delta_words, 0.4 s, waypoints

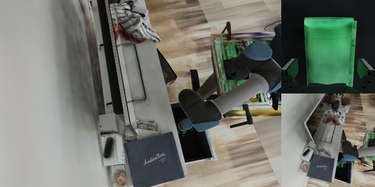R 334 1477 176, 0 100 0, 17 0 -99, 85. Camera 1615, 1 95 32, 100 -1 0

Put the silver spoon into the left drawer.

R left 3 up 101 near 2 tipaway 0 close 41
